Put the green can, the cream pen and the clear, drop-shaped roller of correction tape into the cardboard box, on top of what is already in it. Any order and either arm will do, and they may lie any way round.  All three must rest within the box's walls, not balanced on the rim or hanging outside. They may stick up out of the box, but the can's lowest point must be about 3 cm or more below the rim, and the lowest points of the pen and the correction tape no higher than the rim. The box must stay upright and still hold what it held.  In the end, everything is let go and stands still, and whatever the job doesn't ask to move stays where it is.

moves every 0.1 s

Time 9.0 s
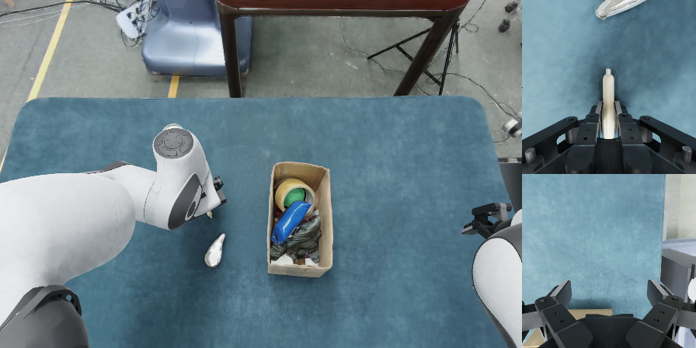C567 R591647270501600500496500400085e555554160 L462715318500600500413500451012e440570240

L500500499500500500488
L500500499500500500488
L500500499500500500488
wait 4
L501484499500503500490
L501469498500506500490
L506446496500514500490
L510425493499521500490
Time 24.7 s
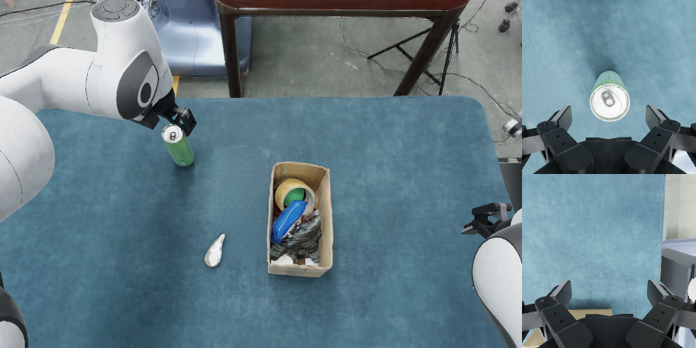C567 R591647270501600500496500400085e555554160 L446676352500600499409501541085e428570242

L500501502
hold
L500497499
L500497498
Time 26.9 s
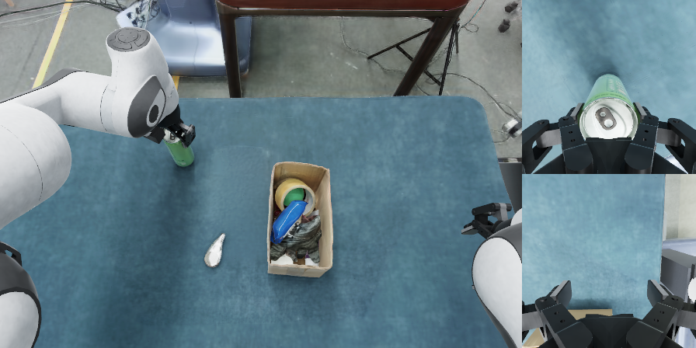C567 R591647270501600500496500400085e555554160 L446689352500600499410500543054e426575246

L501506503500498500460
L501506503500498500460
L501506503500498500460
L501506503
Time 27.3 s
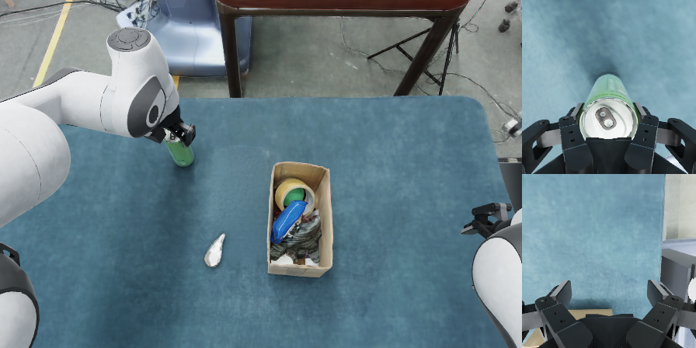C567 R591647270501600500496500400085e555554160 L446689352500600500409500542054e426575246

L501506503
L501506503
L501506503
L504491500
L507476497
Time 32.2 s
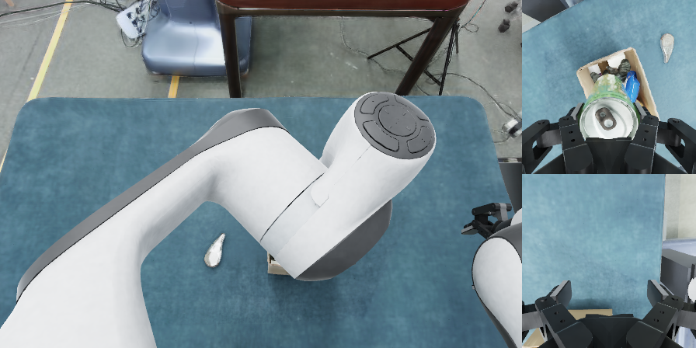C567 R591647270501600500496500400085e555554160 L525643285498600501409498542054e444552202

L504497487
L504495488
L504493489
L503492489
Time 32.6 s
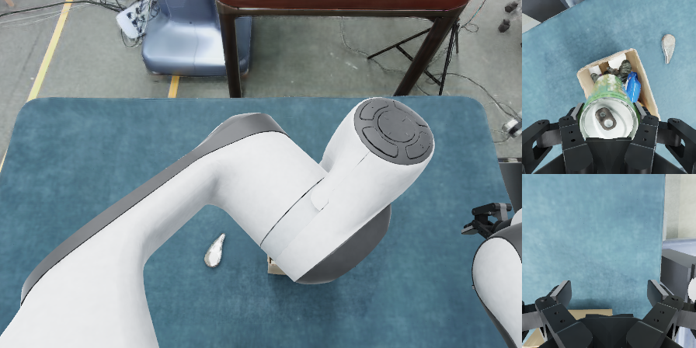C567 R591647270501600500496500400085e555554160 L526645284498600500409498542054e444552202

L503492490
L502492491
L500492493
L497492497
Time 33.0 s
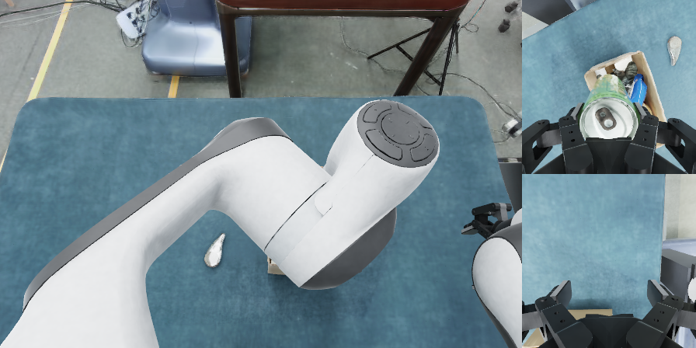C567 R591647270501600500496500400085e555554160 L528644282500600499409501541054e444552201

L495494499
L494497499
L495500498
L496502498
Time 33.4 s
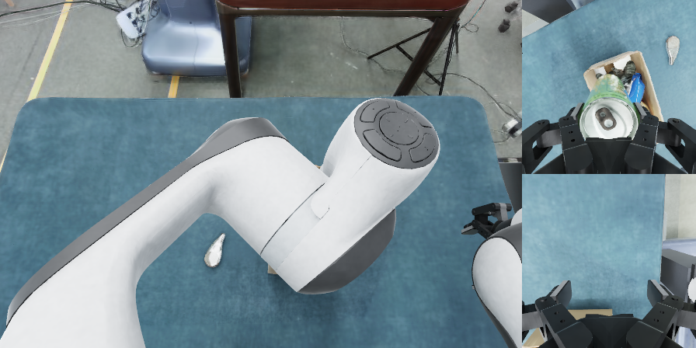C567 R591647270501600500496500400085e555554160 L527642282500600500409500541054e444551199

L498502498
hold
hold
hold
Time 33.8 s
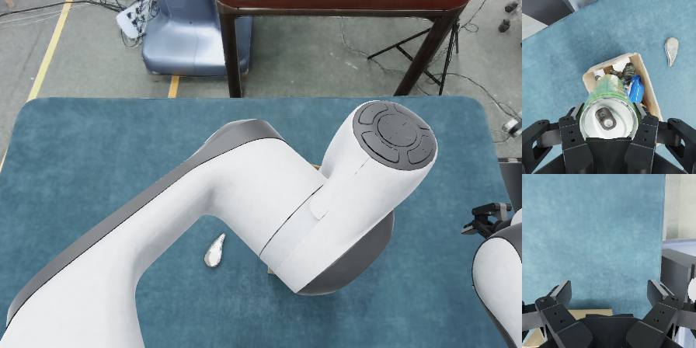C567 R591647270501600500496500400085e555554160 L526643282500600500409500541054e444551199

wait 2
L502513498
L504527496
L506541494
L510551494
L510542497
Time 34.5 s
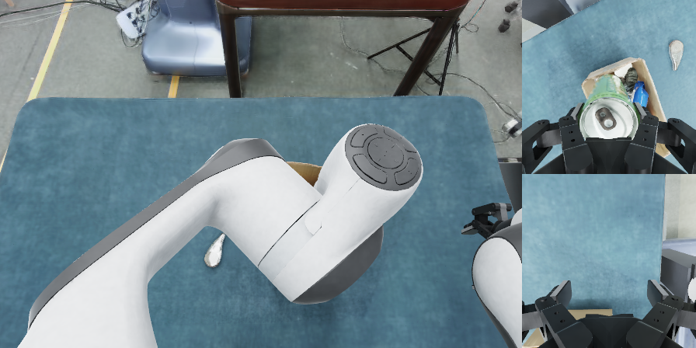C567 R591647270501600500496500400085e555554160 L526650279499600499409500542054e444552200

L511540500
L510537500
L510534500
L510533500
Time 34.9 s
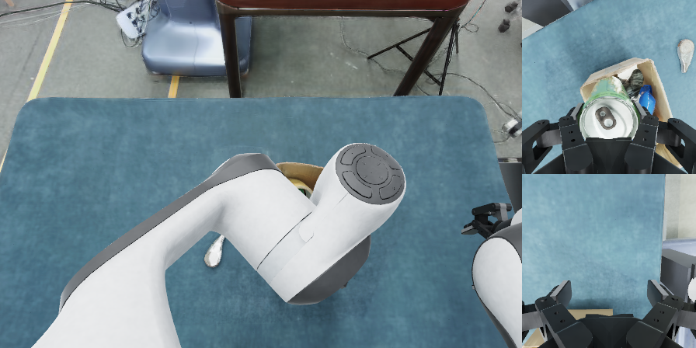C567 R591647270501600500496500400085e555554160 L527659278500600498409501542054e445552204

L510530501
L509527501
L509524501
L509520501
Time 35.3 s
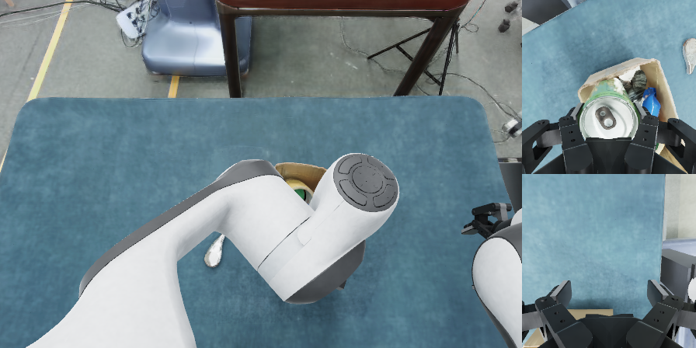C567 R591647270501600500496500400085e555554160 L527665278500600498409501542054e445553207

L508518501
L508518501
L508519501
L508520501
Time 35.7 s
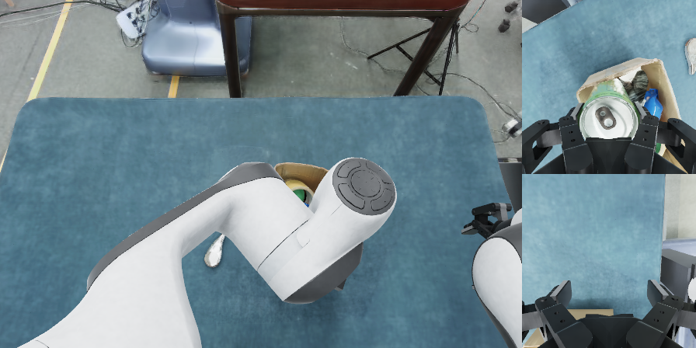C567 R591647270501600500496500400085e555554160 L527667278500600498409501542054e446554208

L508518501
L508515501
L508512501
L508510502
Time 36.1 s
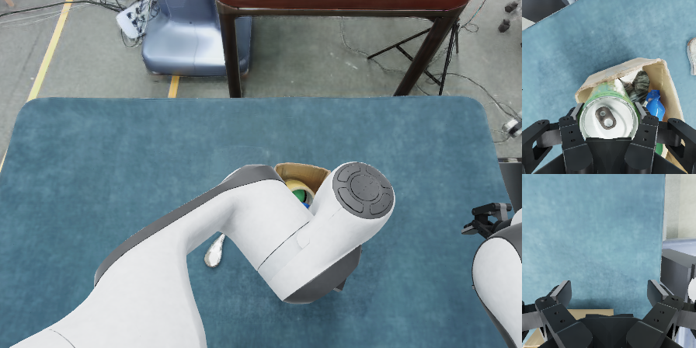C567 R591647270501600500496500400085e555554160 L527669278500600498409501542054e446554209

L507508502
L506507502
L504505502
L502503502
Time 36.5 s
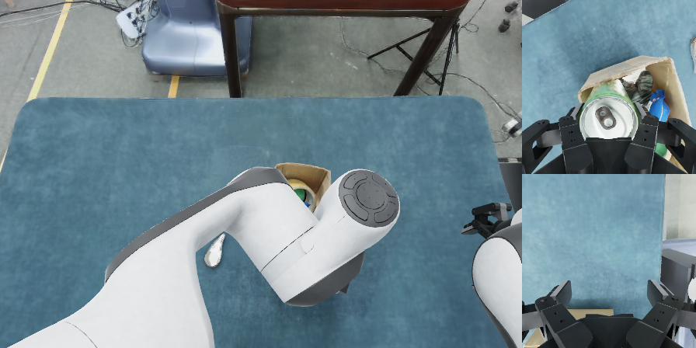C567 R591647270501600500496500400085e555554160 L529671278500600500409500541054e447555211

L501502502
L500500502
L500500502
L499499502
L499499502
L499499502
L499499502
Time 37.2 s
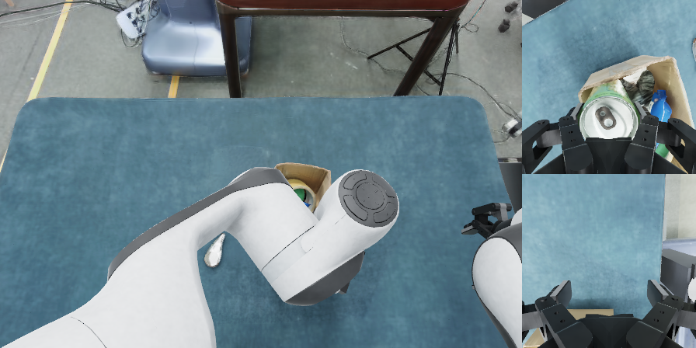C567 R591647270501600500496500400085e555554160 L529672278500600500409500542054e447555211

L499498502
L499498502
L499498502
L499498502500500500524
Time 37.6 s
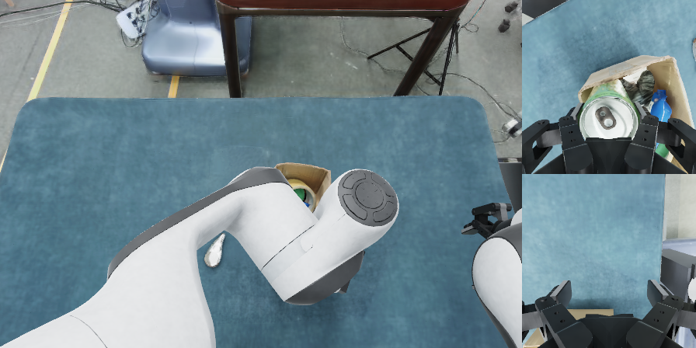C567 R591647270501600500496500400085e555554160 L529672278500600499409500541054e447555212

L499498502500500500524
L499499501500500500524
L499499500500501500519
L499501497500501500506
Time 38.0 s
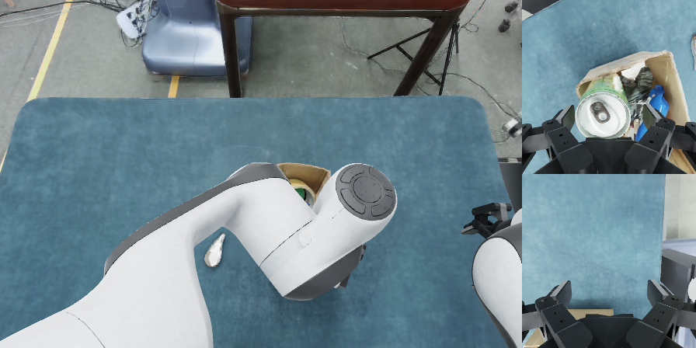C567 R591647270501600500496500400085e555554160 L529671280501600500409501541078e446555212

L500503494
L500503494
L499503494
L499503495
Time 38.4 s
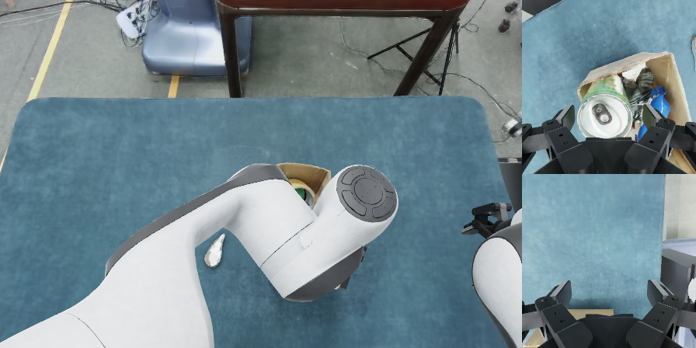C567 R591647270501600500496500400085e555554160 L529671279500600500409500541078e446555212

L499502496
L499501498
hold
L500483500
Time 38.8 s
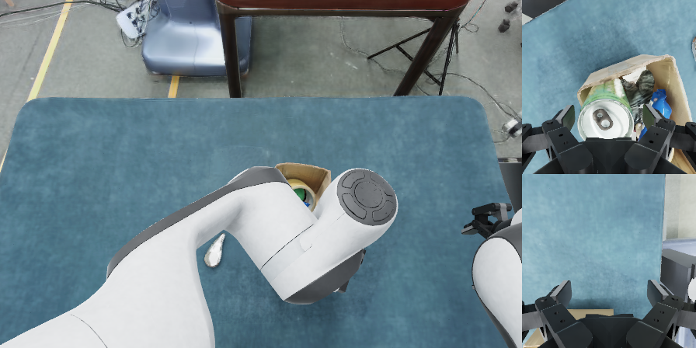C567 R591647270501600500496500400085e555554160 L529672278500600500409500542078e446555211

L500467501
L486452502
L470441501500498500500
L454453501499497501500
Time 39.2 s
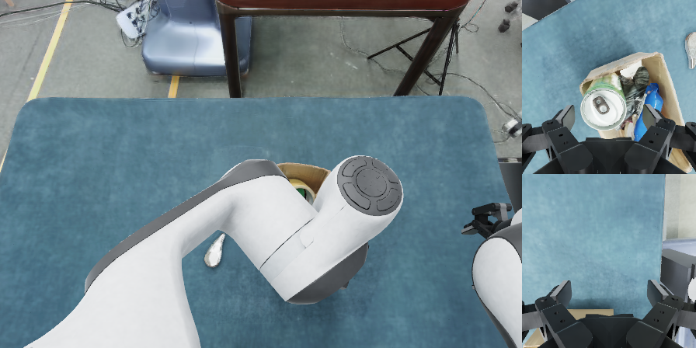C567 R591647270501600500496500400085e555554160 L527662280501600500410501543078e445553206

L444469501500497501500
L440487499499497501500
L451497495499497501500
L453503495498497500492
